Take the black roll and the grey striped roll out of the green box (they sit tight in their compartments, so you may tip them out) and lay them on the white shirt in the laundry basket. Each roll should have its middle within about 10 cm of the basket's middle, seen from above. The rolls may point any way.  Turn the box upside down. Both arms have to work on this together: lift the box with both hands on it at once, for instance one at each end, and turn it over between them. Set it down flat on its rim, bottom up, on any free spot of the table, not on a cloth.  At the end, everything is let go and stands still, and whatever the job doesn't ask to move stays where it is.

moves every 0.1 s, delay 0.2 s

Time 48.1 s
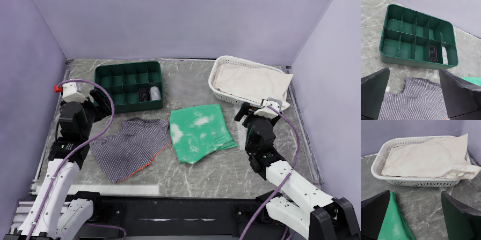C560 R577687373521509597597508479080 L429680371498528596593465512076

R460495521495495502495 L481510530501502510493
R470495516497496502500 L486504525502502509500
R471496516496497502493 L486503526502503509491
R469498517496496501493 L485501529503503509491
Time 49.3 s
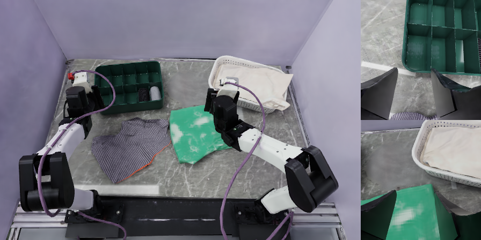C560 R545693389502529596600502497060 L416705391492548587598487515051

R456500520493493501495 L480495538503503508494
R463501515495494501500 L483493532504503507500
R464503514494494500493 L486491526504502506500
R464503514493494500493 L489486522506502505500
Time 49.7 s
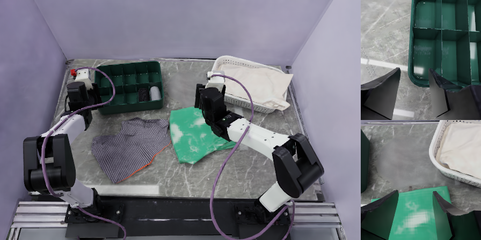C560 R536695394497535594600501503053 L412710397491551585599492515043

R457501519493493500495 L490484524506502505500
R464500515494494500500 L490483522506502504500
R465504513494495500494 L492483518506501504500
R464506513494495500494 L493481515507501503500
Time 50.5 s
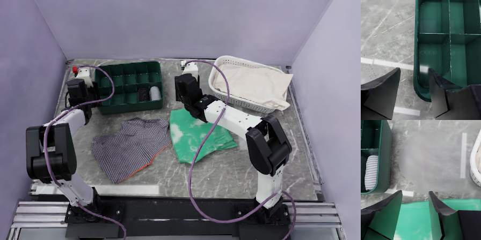C560 R512701405487548587599499516041 L409714402490553584599497513043

R462507518 L495482512506501502500
R468505514 L497488508504501501500
R473506510 L499496503
R478503510
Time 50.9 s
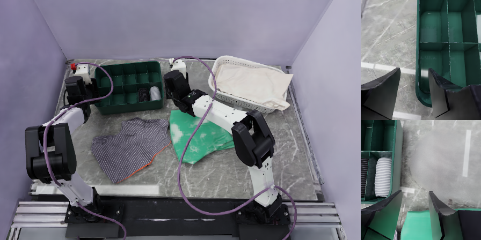C560 R502706409485552584598499519041 L408710404490549586599498513043

R478498513502502502500
R481498512502502502500
R485499509
R489498508501502501500
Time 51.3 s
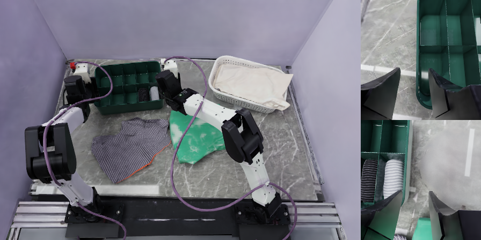C560 R495710412483553583598499520041 L408709405491548587599498512043

R493495507502503501500
R493494507502503502500
R492494506502503502500
R491494507503503502500
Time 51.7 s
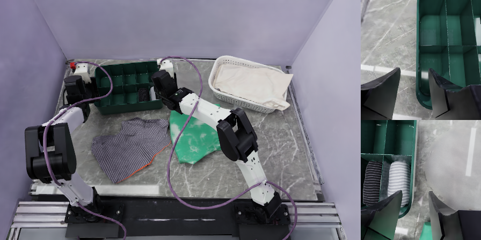C560 R492712413483554583598499521041 L408709405491548587599498512043

R490495507503503501500
R492495506502503501500
R495494506502503501500
R498493505502503501500
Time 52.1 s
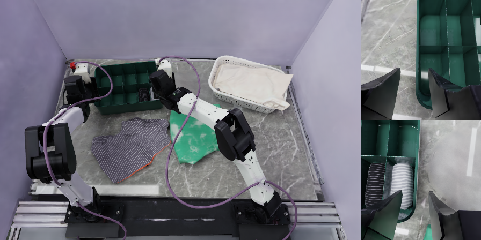C560 R490713414483554583598499521041 L408709405491548587599498512043

R499491504503503501500
R499491505503503501500
R499491505503503501500
R498492504503502502500
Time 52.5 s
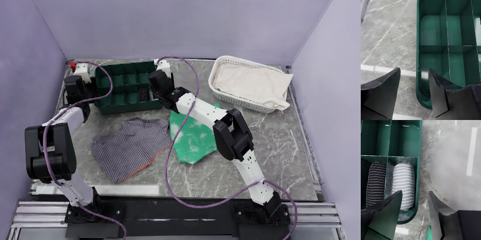C560 R489713414483554582598499521041 L408709405491548587599498512043

R499495502
hold
hold
hold
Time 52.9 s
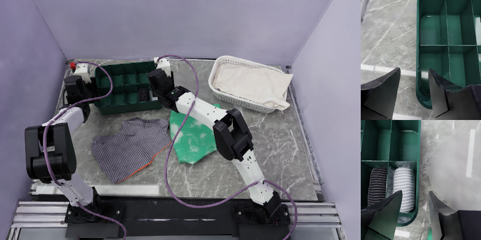C560 R489711415484552584598499519041 L408709405491549587599498512043

R499505503 L499505505
R498512504 L499510509
R498521507 L497518514
R499529509 L497520516
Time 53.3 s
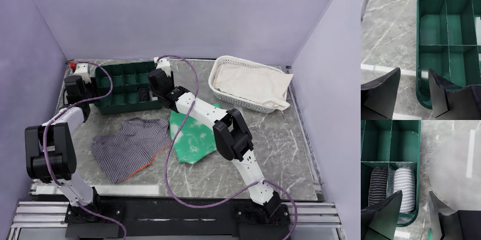C560 R489711416484551584598500518041 L408710405491549587599498512043

R500530508 L497513517504500501500
R501526508 L497507516505500501500
R500518507 L497501516506500501500
R500512508 L497498515506500501500
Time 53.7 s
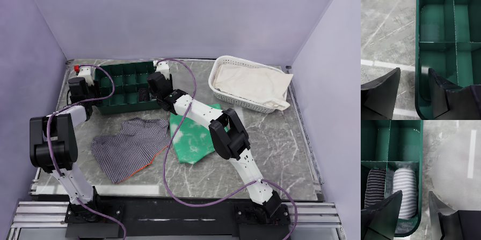C560 R488718417484551584598500518041 L408720408491553584599498512043

R501509509 L498499513506500501500
R501508508 L498499510505500501500
R502507509 L499499509505500501500
R502505510500500500500 L499500509504500501500
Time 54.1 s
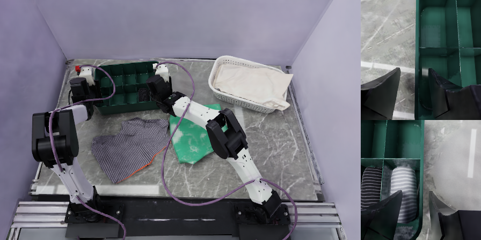C560 R487722418484552584598500518041 L407722410491552585599498512043

R502506510 L499500510504500501500
R503506509 L499499509504500501500
R505505507499500499460 L499497507504500501460
R506504506499499499460 L499494506504500501460
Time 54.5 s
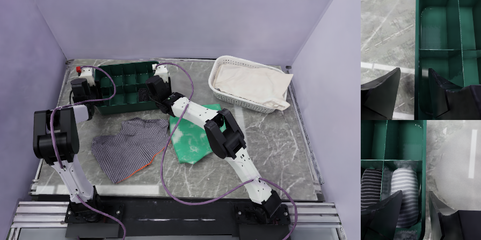C560 R486724419484551585598500518041 L407724412491551585599498512043

R506504506499499499473 L499493505504500501470
R500505501498496498500 L502493505503501501500
R501505500498497497500 L501494505503501502500
R500505499499497497500 L501494504503501502500
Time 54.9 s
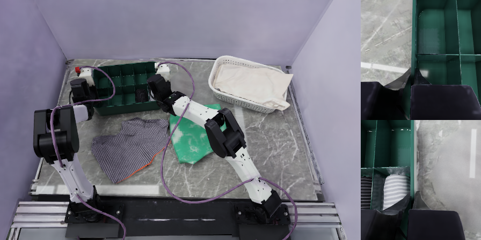C560 R488724421486550585599502515003 L406725412491551585599497513003

R500505499499497497498 L500494504503500502498
R500505499499497497498 L500494504503501502498
R500505499499497497498 L500494504503501502498
R501505499499497497498 L500494504503501502498
R501504499499498497498 L500494503503501502498
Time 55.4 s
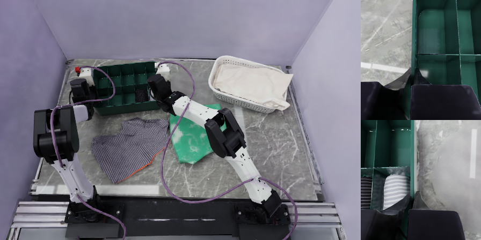C560 R488724421486550585599502515003 L406725413491551586599497513003

R501504498499498497498 L500494503502501502498
R501504498499498497498 L500494503502501502498
R501504497499498497498 L500495503
R501504497498498497498 L500495503
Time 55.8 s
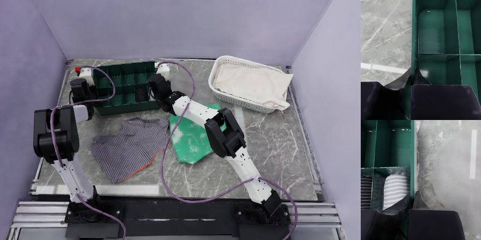C560 R488724421485550585599502516003 L406725413491550586599497513003

R501505497498499498498 L500495502
R501505497 L500495502
R501504497 L500496502
R501504497 L500496502
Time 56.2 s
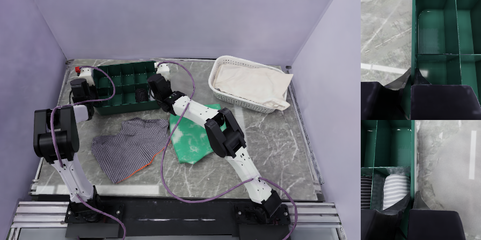C560 R488724421485550586599501516003 L406725413491550586599497513003

R501504497 L500496502
R501504497 L500496502
R501504497 L500496502
R501504497 L500496502
R501504498 L500496502
R501503498 L500496502
R501503498 L499496501
R500503498 L500497501
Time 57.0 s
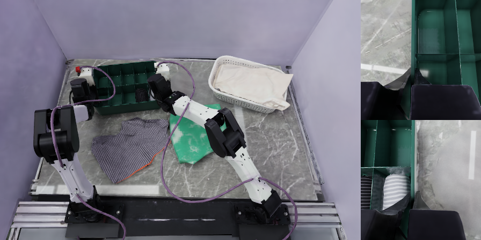C560 R488723421485550586599501517004 L406725413491550586599498512003

R500503498 L499497501
R500503498 L499497501
R500503499 L499497501
R500503499 L499497501
R500501499 L499494501
R500499499499499501497 L499490501501499501497
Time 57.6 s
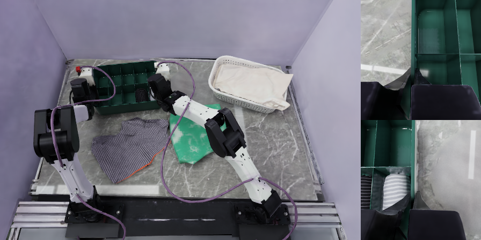C560 R488723421485550585599501517004 L406724413491550586599498512003

R500494499499499503497 L499479501500499503497
R499488499499499505497 L498468500500499505497
R498480498498499508497 L498453501500499508497
R498473498498500510497 L498441501500500510497
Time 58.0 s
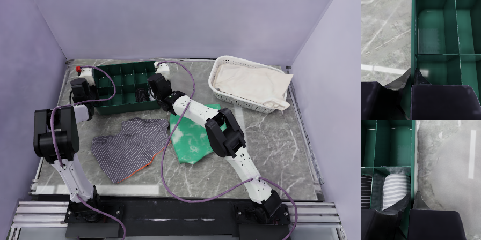C560 R488724421485551585599501517004 L406724413490550586599499512004

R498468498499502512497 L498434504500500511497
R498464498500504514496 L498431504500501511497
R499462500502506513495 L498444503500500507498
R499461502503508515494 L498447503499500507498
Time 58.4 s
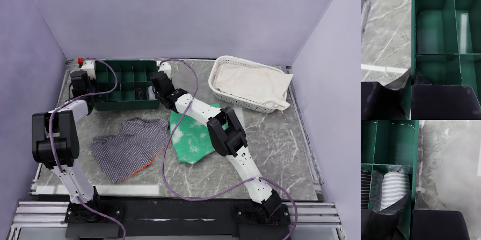C560 R487724421478554581598509520007 L406712414486550586599511510003

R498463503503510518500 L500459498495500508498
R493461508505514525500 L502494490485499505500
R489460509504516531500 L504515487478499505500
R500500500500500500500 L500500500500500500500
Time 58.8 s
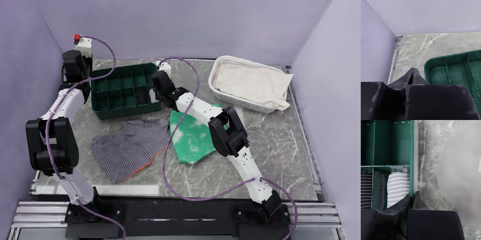C560 R487724419477558578597508523003 L405683422483530594596525510000

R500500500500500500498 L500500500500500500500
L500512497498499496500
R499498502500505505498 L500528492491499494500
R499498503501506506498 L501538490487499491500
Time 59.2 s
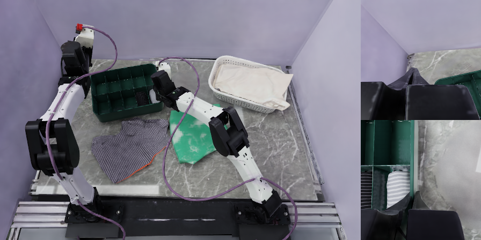C560 R488724418476560577596505527003 L406667426481517597592537512000

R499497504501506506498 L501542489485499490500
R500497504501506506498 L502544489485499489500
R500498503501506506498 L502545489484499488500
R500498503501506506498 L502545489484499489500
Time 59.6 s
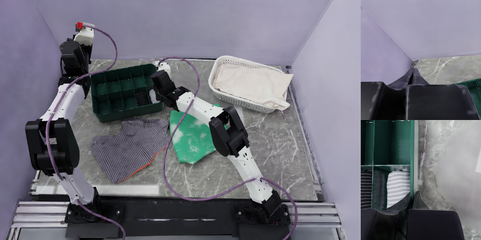C560 R488724418475560576596505527003 L406664426481512597591540513000

R499498503501506506526 L503551483483498487514
R499498503501505505526 L504554477483498486507
R499498503501504505522 L506559469482497485510
R498492506503502503500 L506557463483497484500
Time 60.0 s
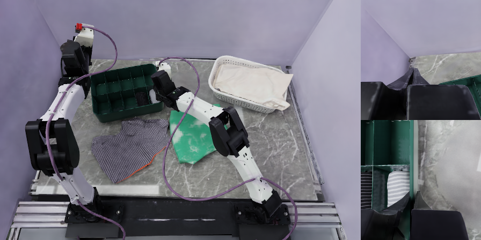C560 R488725418476561576596507525016 L406668425481517597592536512005

R498489506504501502500 L507554461484496483500
R498488505505500501500 L507554460484495483510
R498487505507500501500 L509555460484495482509
R499487504507501500500 L509558458483495482507
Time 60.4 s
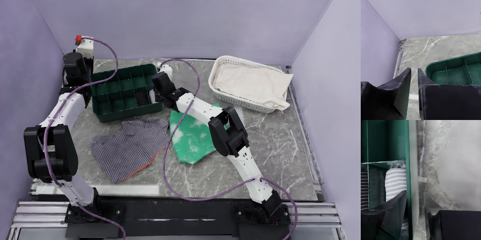C560 R488727417476562575597509523027 L408678418481526595595529511011

R500486503507500500500 L506551466485496485500
R501486500507500499500 L507550465485495485509
R502486497508500498500 L508551464485495485509
R502485496509500497500 L509556458483494483507
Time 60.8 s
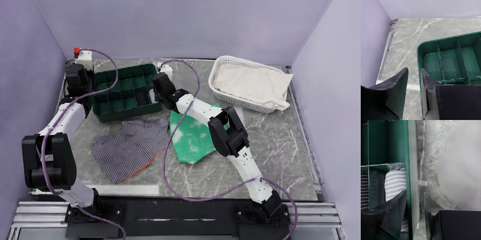C560 R488726418476558578597510522027 L409688408482535592598517513021

R502486495507499496500 L507549465485495486500
R502487495506498496500 L507547467485495486508
R501487496505498496500 L507545468486495487508
R501488495504498495500 L507545467485495487506
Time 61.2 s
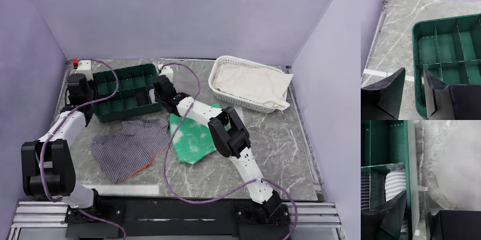C560 R488726418477554581597510521027 L411696400482541589598509515028

R502488495504498495500 L507542468486495488500
R502488494503498495500 L506538472486496489500
R501488494503498496500 L505535474487496490500
R501488495502498495500 L505534476487497491500
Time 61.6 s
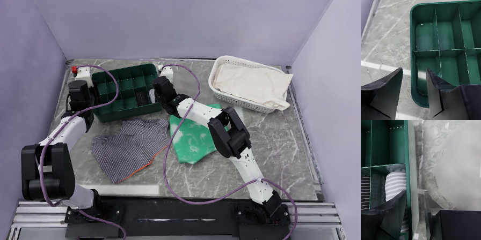C560 R488725418477551583597509521027 L412703394482546587598502519036

R501489495502498495500 L504533476487497492500
R501489495502497495500 L504533477487497492500
R501489495502497496500 L504532477487497493500
R500488496502498497500 L504532477487497493500
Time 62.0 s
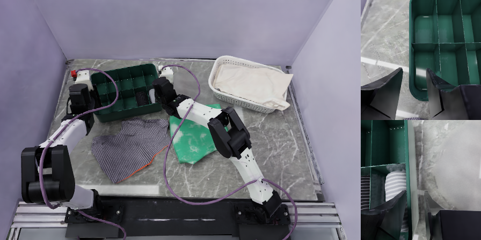C560 R488725417478550583597509521027 L412706392483549586598498521036

R501489497501498497500 L504531477487498493500
R501489497501499497500 L503529479488498494500
R501489498 L503527481488498494500
R501490499 L502526482489498495500
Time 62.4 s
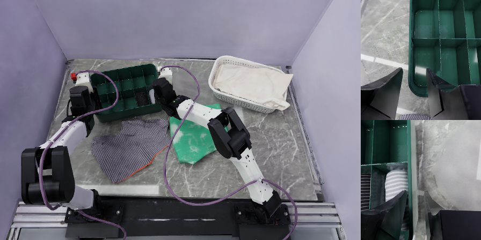C560 R488725417478551583597506523028 L413708390483550585598496522036

R501489502 L502525483489498495500
R501490504502501502500 L502525483489498495500
R500490504502501503500 L502524483489499495500
R499492505502501503500 L502523484489499496500
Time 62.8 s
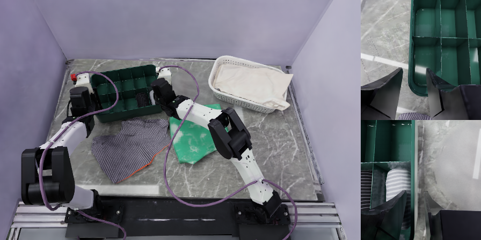C560 R488724415478552582597503524028 L413708389483551584597496522036

R499493504502501503500 L501520486491499497500
R499496504502501503500 L500515490493499498500
R498496503 L500510493495499499500
R498496503 L500505497497500500500
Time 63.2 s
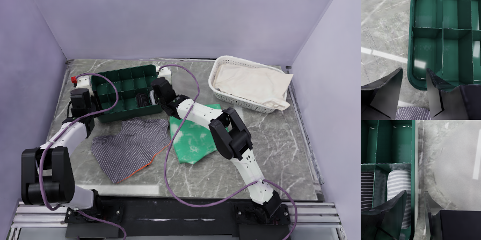C560 R488723415478552583597503524028 L414712387484556581597494523036

R498497502 L500502499
R498498502
L499499502
L499499502
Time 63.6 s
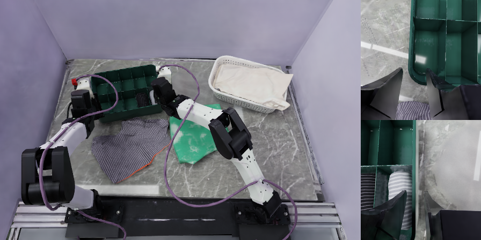C560 R488723416478551583597504524028 L414714385484559579597494524036

L499499502
L499499502
L500499502
L500499502
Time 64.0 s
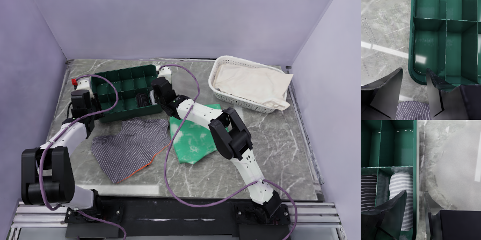C560 R488722416477550584597505524028 L414714385484560579597494524036

L500499502
L500498502
L500498502
L500498502
L500497502
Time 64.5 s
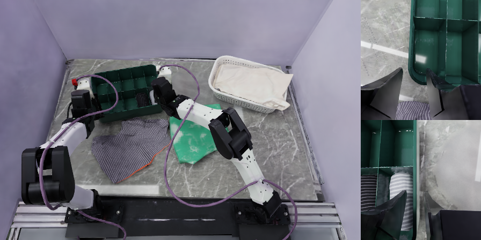C560 R488722416477550584597505523028 L414715385484560579597494524036

L500498502
L500498502
L500498501
hold
hold
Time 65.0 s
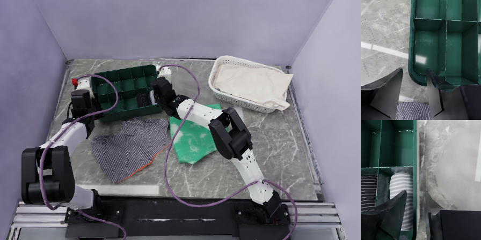C560 R488722416477550584597505523028 L414715385484559579597494524036

L496498507502500501500
L493497514505501502500
R500502500499499499500 L487497526508502505500
R500502500 L482494534511503506500
R499502499 L485490530511503505500
R499505500499498497500 L488491530511502504500
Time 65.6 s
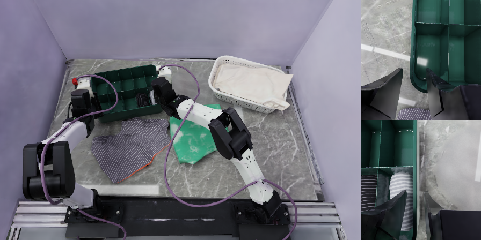C560 R488722416477550584597505523028 L412717388483558580597496523036

R499506500499498496500 L492493529510502504500
R499506500499498496500 L494496526508502503500
R498507500499498496500 L495501521506501502500
R498508501499497496500 L495499517505501501500
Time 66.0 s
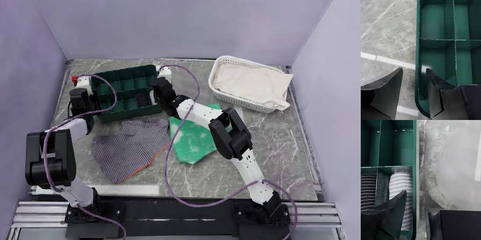C560 R488722416477550584597505523028 L408718394483552583598498521036

R498509501499497496500 L496498517505501500500
R499510501499497495500 L496498515505500500500
R498511501499497495500 L497498513504500500500
R498512501498497496500 L497498512504500500500
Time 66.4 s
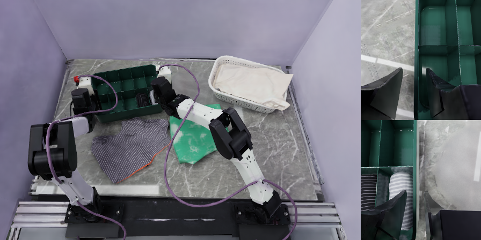C560 R488722416477550584597504524028 L407722398483551584598499520036

R498513501498498496500 L497498511503500500500
R498515500498498496500 L497498511503500500500
R498516499498497495500 L497497510503500500500
R499518500498498495472 L497495509503500500464
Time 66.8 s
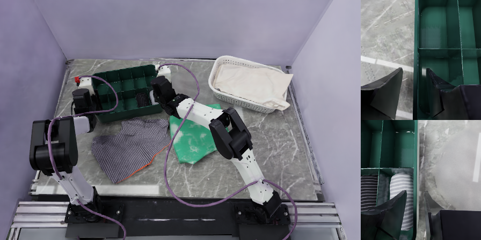C560 R488721416477550584597503524028 L407724400483550585598499520036

R499518500498498495472 L498496507502500500464
R499518500498498496483 L498497505502500500476
R499517500498498496500 L498497504
R500517499498498496500 L499497503
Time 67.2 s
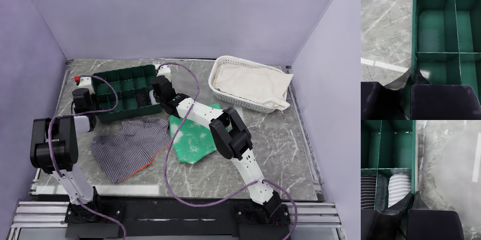C560 R488721417478550584597503524003 L407724402483549586598497520003

R501517498498498496500 L499497503
R502517497497498496498 L500497503
R503516497497498496498 L500497503
R503516497497498496498 L500498502
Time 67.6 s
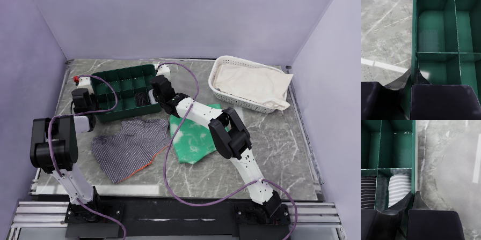C560 R487721417477549584597503525003 L406724402483548586598497521003

R503516496497499496498 L499497502
R502516495497499496498 L499497501
R503516495497499496498 L499498501
R504516495497499496498 L500498501
